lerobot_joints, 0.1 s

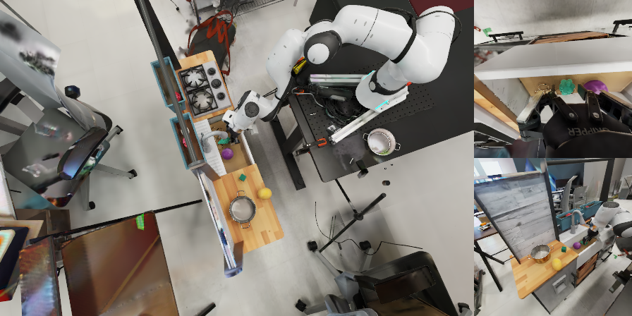R joints -37 91 29 -73 -94 164 50, 663 -71 -54, 33 -1 -94, 0 100 0, 60. Camera 733 306 1244, -6 -19 -98, -96 29 0
{"j1.pos": -37.4, "j2.pos": 91.4, "j3.pos": 28.6, "j4.pos": -72.7, "j5.pos": -94.1, "j6.pos": 164.0, "j7.pos": 49.5, "grip.pos": 68}

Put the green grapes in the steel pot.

{"j1.pos": -35.7, "j2.pos": 96.6, "j3.pos": 29.2, "j4.pos": -66.0, "j5.pos": -91.0, "j6.pos": 164.6, "j7.pos": 44.1, "grip.pos": 67}
